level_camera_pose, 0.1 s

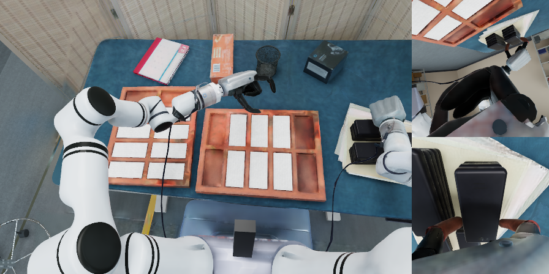R 473 819 408, 25 97 -2, 7 0 100, 54, tips -6 85 130, -14 134 147, -18 83 83, -33 84 73, -48 86 62. L 92 665 436, 77 41 -50, 62 -25 75, 66, tips 12 82 131, 27 138 147, 33 80 94, 46 78 77, 62 74 66. Camera 889, -11 89 44, 99 12 0
R618705352525597498507500600054t500500500i500500500m500500500r500500500l500500500 L523666359577541450562475575066t500500500i500500500m500500500r500500500l500500500

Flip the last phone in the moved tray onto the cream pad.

R618705352526597499507500600074 L523666359577541450562475575072t500501500i500499500
